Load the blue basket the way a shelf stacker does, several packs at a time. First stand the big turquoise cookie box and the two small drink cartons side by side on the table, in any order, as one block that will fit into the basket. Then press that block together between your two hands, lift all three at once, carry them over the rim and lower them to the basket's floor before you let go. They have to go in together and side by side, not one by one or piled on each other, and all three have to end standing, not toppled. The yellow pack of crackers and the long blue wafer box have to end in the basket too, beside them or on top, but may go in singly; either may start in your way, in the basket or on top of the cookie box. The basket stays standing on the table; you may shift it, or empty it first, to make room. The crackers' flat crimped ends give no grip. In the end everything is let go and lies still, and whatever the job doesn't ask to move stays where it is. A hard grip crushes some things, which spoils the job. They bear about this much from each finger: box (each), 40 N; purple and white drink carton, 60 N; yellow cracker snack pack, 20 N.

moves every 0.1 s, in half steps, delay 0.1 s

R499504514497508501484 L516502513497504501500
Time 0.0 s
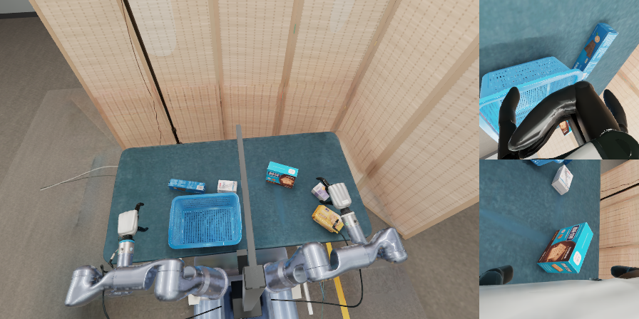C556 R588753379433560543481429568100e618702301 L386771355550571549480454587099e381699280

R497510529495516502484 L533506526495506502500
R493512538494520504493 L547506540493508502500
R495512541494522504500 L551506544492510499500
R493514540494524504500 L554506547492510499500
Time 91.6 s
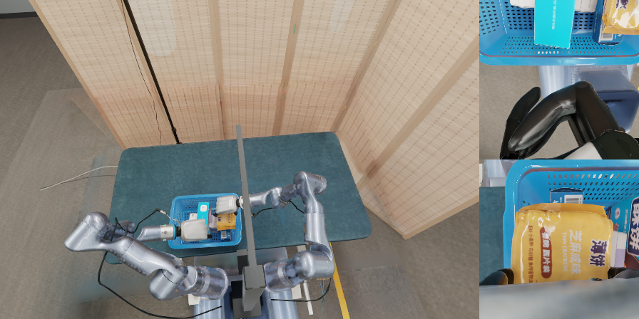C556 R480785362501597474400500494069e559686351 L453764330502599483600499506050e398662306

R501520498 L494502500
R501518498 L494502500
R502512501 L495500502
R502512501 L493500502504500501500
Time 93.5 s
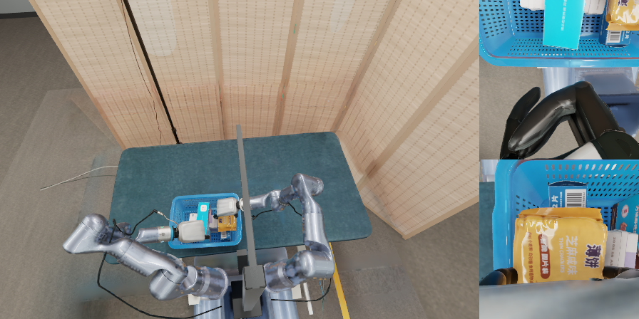C556 R480791362501597474400499494080e559691352 L451764330501599486600500506050e398661304

hold
hold
R502480501
R501462503
R503440503
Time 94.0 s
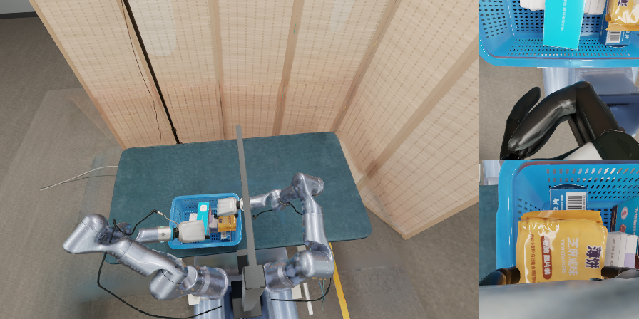C556 R480787362501596473400499494080e559687351 L451764330501599486600500506050e398661304

R508426501
R526434504
R540450507504498501500
R555460509
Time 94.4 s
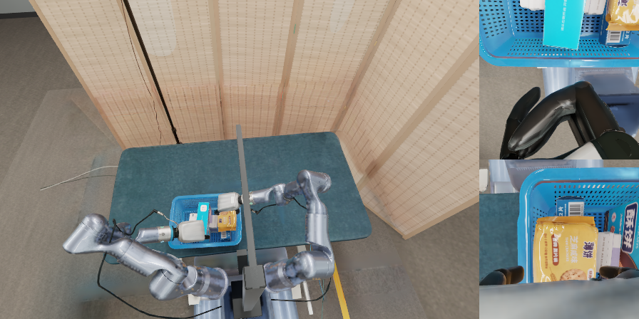C556 R485775362501596474400499494080e562676347 L451764330501599486600500506050e398661304

R556458509
R548458510
R536460508
R518476503
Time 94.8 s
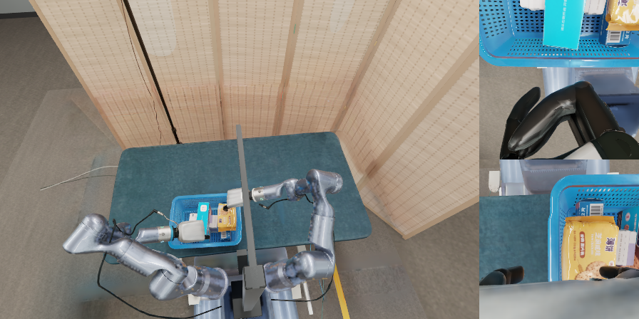C556 R495767363501596474400499494080e566669343 L451764330501599486600500506050e398661304

R506492500
hold
hold
hold
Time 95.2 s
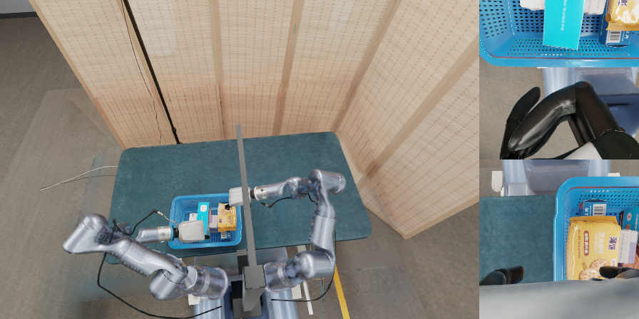C556 R495766363501597474400499494080e567667342 L451764330501599486600500506050e398661304

hold
hold
hold
hold
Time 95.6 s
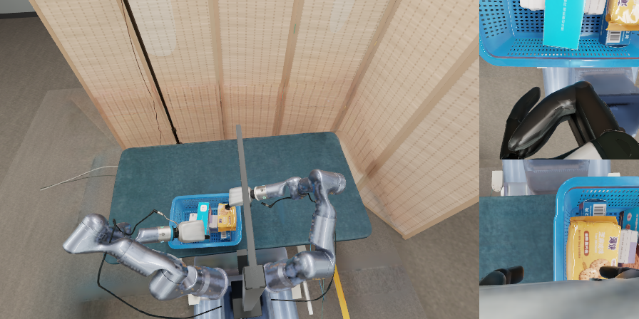C556 R495766363501597474400499494080e567667342 L451764330501599486600500506050e398661304

hold
hold
hold
hold
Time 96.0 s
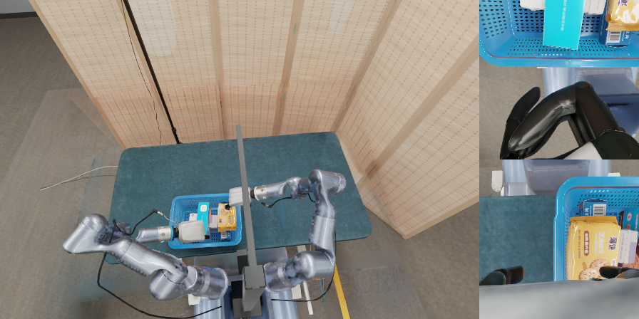C556 R495766363501597474400499494080e567667342 L451764330501599486600500506050e398661304

hold
hold
hold
hold
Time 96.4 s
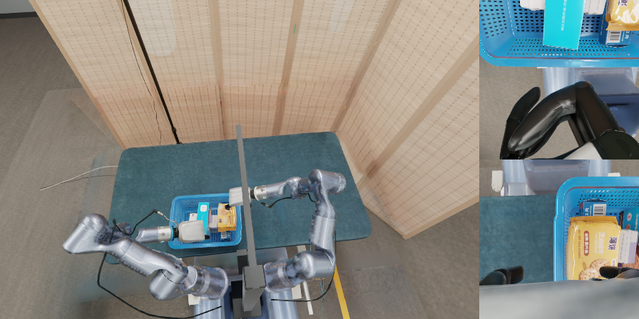C556 R495766363501597474400499494080e567667342 L451764330501599486600500506050e398661304

done
